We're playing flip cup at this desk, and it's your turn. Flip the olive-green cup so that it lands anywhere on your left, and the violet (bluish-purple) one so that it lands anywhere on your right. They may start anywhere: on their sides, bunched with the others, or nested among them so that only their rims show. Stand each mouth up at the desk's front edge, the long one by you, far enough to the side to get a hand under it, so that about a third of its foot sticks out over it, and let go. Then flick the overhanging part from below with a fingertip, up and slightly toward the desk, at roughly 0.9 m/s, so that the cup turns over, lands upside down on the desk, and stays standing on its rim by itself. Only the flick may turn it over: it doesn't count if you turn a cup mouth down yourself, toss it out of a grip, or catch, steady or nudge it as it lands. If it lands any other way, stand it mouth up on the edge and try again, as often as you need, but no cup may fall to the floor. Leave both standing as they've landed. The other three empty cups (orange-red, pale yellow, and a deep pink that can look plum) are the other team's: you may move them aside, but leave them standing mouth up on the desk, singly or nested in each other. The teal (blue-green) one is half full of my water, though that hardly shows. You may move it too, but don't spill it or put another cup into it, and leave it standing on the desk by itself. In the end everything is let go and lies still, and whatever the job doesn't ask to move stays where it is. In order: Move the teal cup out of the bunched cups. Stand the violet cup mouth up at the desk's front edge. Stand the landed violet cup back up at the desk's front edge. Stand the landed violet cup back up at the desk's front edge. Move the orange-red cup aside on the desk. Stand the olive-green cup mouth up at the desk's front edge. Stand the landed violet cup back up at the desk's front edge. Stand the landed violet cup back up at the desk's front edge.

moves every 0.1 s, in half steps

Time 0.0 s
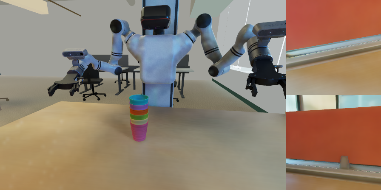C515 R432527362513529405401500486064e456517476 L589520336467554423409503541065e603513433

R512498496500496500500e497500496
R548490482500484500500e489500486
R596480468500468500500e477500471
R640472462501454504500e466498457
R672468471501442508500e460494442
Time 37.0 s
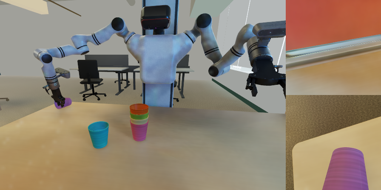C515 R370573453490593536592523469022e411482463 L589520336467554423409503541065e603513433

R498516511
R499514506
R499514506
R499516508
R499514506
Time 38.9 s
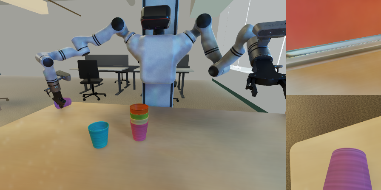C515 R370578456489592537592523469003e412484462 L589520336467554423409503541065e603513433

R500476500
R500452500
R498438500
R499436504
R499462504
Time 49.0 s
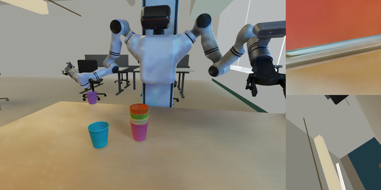C515 R353516509427477565456588481063e451512484 L589520336467554423409503541065e603513433

R456506517590472444500e531466600
R475536520589474440500e538460595
R494560525587478439500e543456588
R514578534585480439500e545452578
R531590541578482442500e546450567
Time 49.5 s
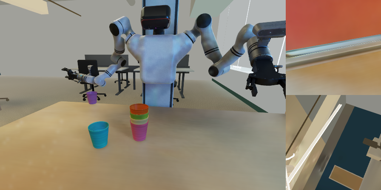C515 R350531513405488529504586551063e461503506 L589520336467554423409503541065e603513433

R547594551570484446500e544452556
R558590553560486449500e542454546
R564582554551488455500e537458538
R559566547540492463500e529464528
R547546537530494473500e521474519
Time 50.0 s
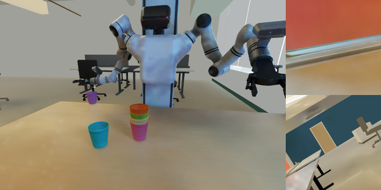C515 R365552525403516519524546586063e470493516 L589520336467554423409503541065e603513433

R528526522516496485500e514484510
R510510509505498495500e505494503
hold
hold
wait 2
R514526488509492492500e502500500
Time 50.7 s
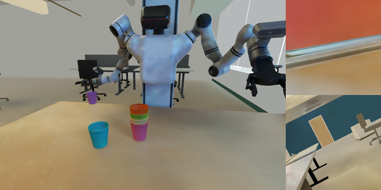C515 R368555527404520518524540588063e471491517 L589520336467554423409503541065e603513433

R554588459528474473500e504504497
R611660425547450452500e509510492
R669700405557430440500e512516488
R704696411557420440500e512518486
R698656433544428448500e510516488
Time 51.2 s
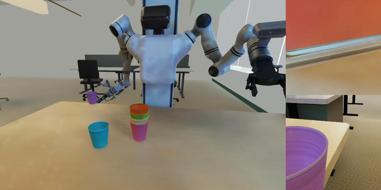C515 R400592510418556489485498599063e473494515 L589520336467554423409503541065e603513433

R635592461525452467500e507510493
R554532485508480488500e503504495
R508504497
hold
hold
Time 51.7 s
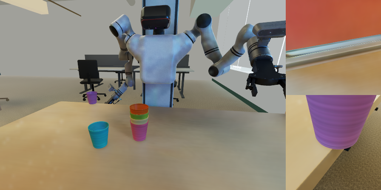C515 R417604505430569479464491593063e474494514 L589520336467554423409503541065e603513433

hold
R476472492493502507500e503492506
R423394476474506529500e509474519
R372290465452506555500e517450532
R363204456443496570500e525434538
R427308474469492544500e516454526
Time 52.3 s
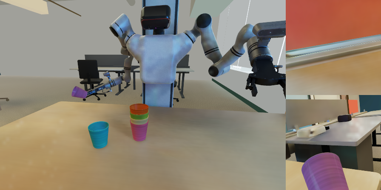C515 R394562496412530464465510593063e477486520 L589520336467554423409503541065e603513433

R460306468472484539500e518452521
R475268445463474543500e522446521
R487298460474476541500e517454517
R505426483492488515500e507480507
R503486495
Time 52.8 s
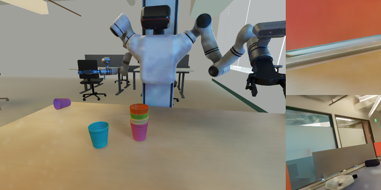C515 R390524488415498448448517584063e480478523 L589520336467554423409503541065e603513433

hold
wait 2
R494496499498502502500e498502500
R477484494491506508500e489518496
R455470487483510517500e476538488
R439460484473516523500e464558478
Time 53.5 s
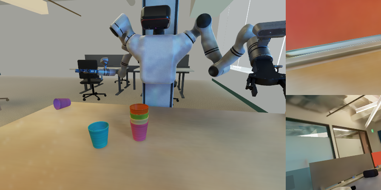C515 R385521487413490452451518585063e478481522 L589520336467554423409503541065e603513433

R431460487464522524500e456572467
R431464489460528525500e452580453
R436478494457532521500e449584440
R447496497454536516500e452582429
R457516499455538510500e456576418
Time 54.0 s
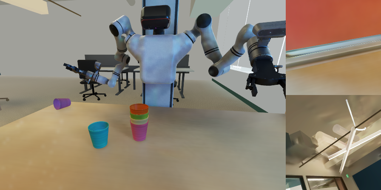C515 R367513486409459489471542586063e466501508 L589520336467554423409503541065e603513433

R471538495456538501500e463568413
R485554492461536496500e471556414
R495562485468530491500e478544418
R503560481474526488500e487532433
R507550483480520489500e491522449
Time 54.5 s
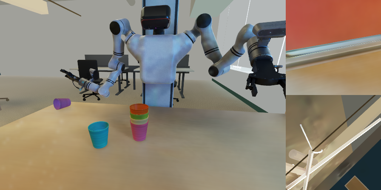C515 R365526484410465526497566575063e459513489 L589520336467554423409503541065e603513433

R508534487488510492500e497512468
R505514495495504497500e500504490
R502504502
hold
hold
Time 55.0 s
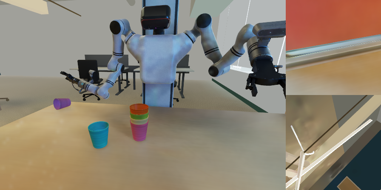C515 R365529483410468530500568573063e459514486 L589520336467554423409503541065e603513433

hold
R496500503498504500500e497500496
R486490511490510502500e486502486
R471480519481520505500e469502473
R462476525471530509500e453504451
R463484518459536507500e444502434
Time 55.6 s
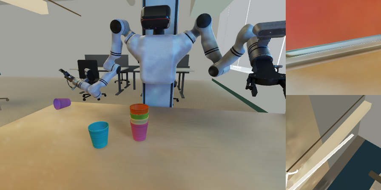C515 R361526488417470547508577563063e453515480 L589520336467554423409503541065e603513433

R467500508448538503500e440496423
R476520488437538498500e440488411
R486544462430538491500e443480400
R498564427424534484500e450470395
R509578393421526479500e458462395
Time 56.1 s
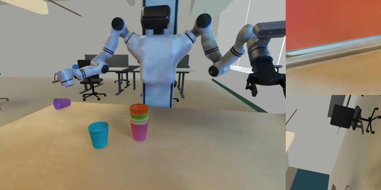C515 R357537481443520580529596498063e439510455 L589520336467554423409503541065e603513433

R518576365423518476500e470458404
R526566352429512473500e478456415
R528548353439506476500e484458428
R524530378454502481500e491466445
R515514422472500488500e494478466
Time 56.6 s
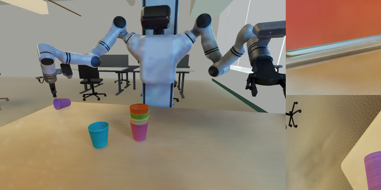C515 R364550449458568561545573449063e434502437 L589520336467554423409503541065e603513433

R507504466489500496500e498490486
R501500494
hold
hold
hold
R487520516500500500460
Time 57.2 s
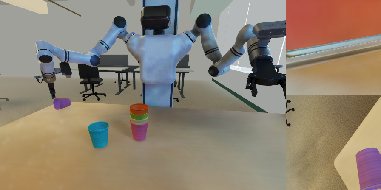C515 R364551447459570559546571447058e434501436 L589520336467554423409503541065e603513433

R475540535500500500460
R476542540500500500470
R478538536500498500489
R481536532
R485534529
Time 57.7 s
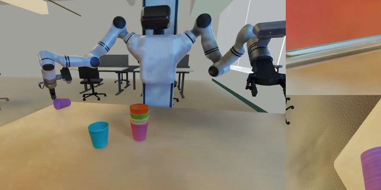C515 R359561456459570558546571448022e433502441 L589520336467554423409503541065e603513433

R486526523
R488516516
R492514512
R492514512
R492512512
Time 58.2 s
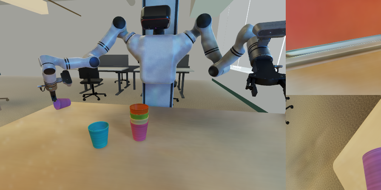C515 R356565459459570558547571448022e432502443 L589520336467554423409503541065e603513433

R492510512
R493510509
R493510509
R493510509
R495506505
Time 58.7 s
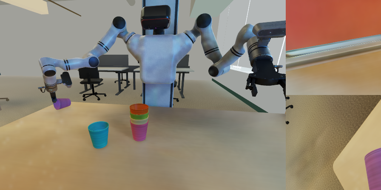C515 R355568461459570559547571448022e431502444 L589520336467554423409503541065e603513433

R498502502
hold
hold
R500500500498500500477
R500500500498500500477
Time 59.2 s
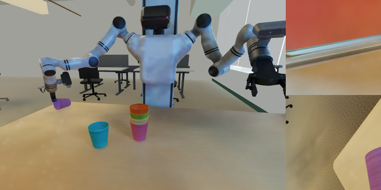C515 R354567461458570558546571447012e431502444 L589520336467554423409503541065e603513433

R502502502500500500488
hold
hold
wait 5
R500474500
R500450500
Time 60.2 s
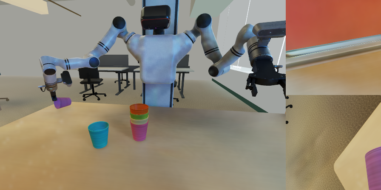C515 R355565461459570558547571447002e431503445 L589520336467554423409503541065e603513433

R496436501
R498438502
R496462503
R496486503
R498496502
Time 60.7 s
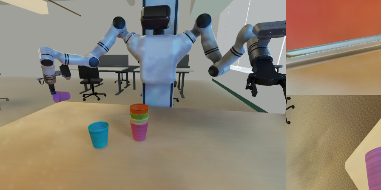C515 R355556461459570558546571447002e430503446 L589520336467554423409503541065e603513433

R498496500
R498496500
R498496500
hold
R498496502e498498500
R495494509503502504498e498500502
R495488519504506510498e499502508
R492484528505508515498e501508516
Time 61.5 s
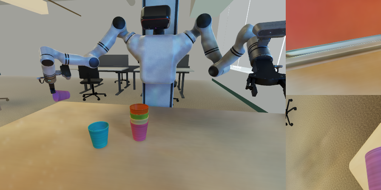C515 R354554463457568559543573447002e430503446 L589520336467554423409503541065e603513433

R494480536505510519498e504510522
R495476541506512523498e504512526
R493472544507512527498e505512532
R495470545507512529498e506514536
R500468547505512532498e509514539
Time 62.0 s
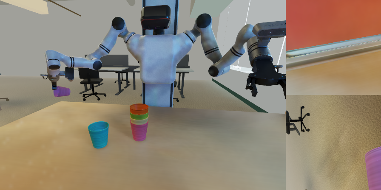C515 R352547473450555567519582447002e431506453 L589520336467554423409503541065e603513433

R502466546506510536498e513516544
R505468544504508538498e516516548
R511472541502506538498e519516552
R516474538498504539498e519514554
R522480533496502537498e521512555
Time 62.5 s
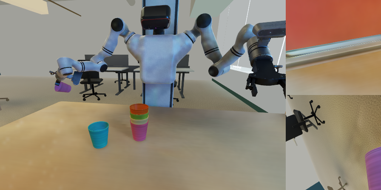C515 R354538483437533571482582446002e436510467 L589520336467554423409503541065e603513433

R527484530494500536498e523510553
R533490525490498536498e527508554
R538498522488498535498e529506554
R544504521485496531498e531504554
R550508518480494528498e536502555
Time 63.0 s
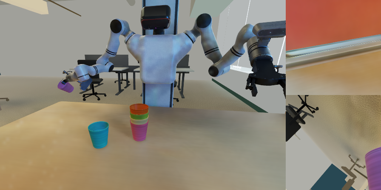C515 R362536488427520566459564435002e443511481 L589520336467554423409503541065e603513433

R556514519478494524498e537498553
R560518516475496522498e538496548
R564520518473498519498e538496546
R568522517470498517498e540492544
R572524518470498513498e542490544
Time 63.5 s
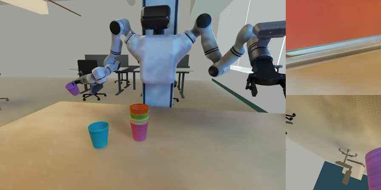C515 R378541491421521557452536420002e452510493 L589520336467554423409503541065e603513433

R572524516469500511498e541490540
R572524518467504510498e540490534
R572522516467506508498e537488530
R570520517468508505498e537488526
R565516513470508505498e535488525
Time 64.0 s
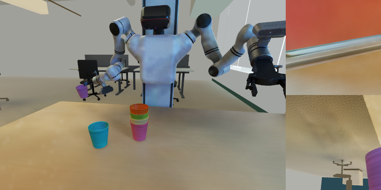C515 R396547494421531553447507416002e461507501 L589520336467554423409503541065e603513433

R561514514474508502498e532488521
R557512513476510502498e529490517
R550510510478510502498e525490514
R542508507482508501498e522492511
R534506507486508500498e518492509
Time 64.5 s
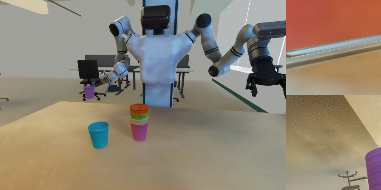C515 R408550496424540551441490420002e468505505 L589520336467554423409503541065e603513433

R525504506490506502498e513496506
R514502502494502501498e507496505
R506500501e503498504
hold
hold
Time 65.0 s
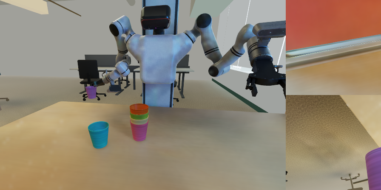C515 R411550497425542551439486422002e469504505 L589520336467554423409503541065e603513433

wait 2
R500516500
R498530500502500498498
R500534498
R501528496
R501522496502500498498
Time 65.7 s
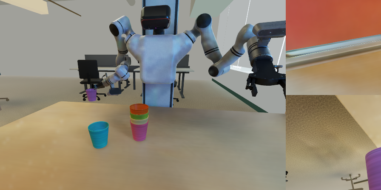C515 R411555497425542552439487422002e469505504 L589520336467554423409503541065e603513433

R499516496
R499516496
R502516498
R502518498
R502518498
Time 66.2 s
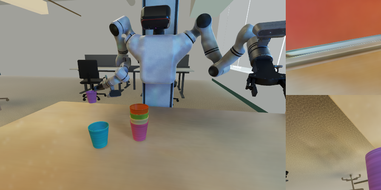C515 R411559497425541552439488422002e470506503 L589520336467554423409503541065e603513433

R502512498
R502506498e489502498
Re489502498
hold
hold
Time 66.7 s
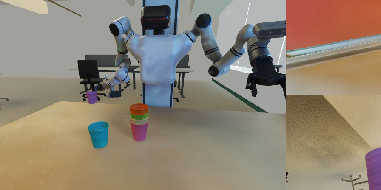C515 R411560497426542552439488422002e469506502 L589520336467554423409503541065e603513433

hold
R500500500500500500540
R500500500500500500540
R500500500500500500540
R500500500500500500534
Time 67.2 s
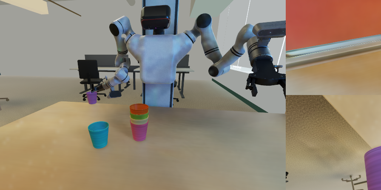C515 R411560497426542552439488422047e469506502 L589520336467554423409503541065e603513433

R500500500500500500521
R500500500500500500511
hold
hold
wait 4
R512490490
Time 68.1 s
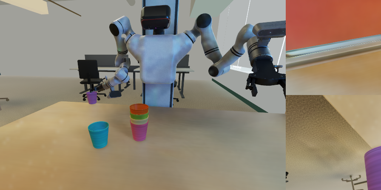C515 R411560497426542552439488422063e468506502 L589520336467554423409503541065e603513433

R527480481
R532476474
R533474476
R500464488
R467456499
